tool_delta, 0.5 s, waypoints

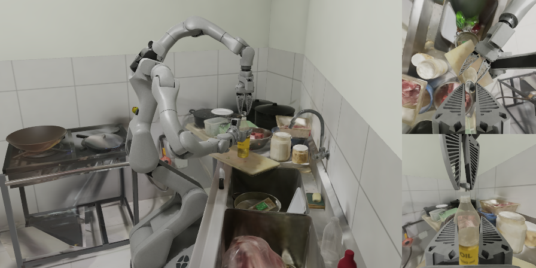R 253 686 1958, 43 11 90, 90 3 -43, 67. L 244 583 1960, -1 100 0, -99 -1 -17, 29. Base. Camera 1160, 0 34 94, 100 0 0

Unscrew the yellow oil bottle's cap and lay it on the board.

R500501500500501500524 L458542505501499515495 B500500500
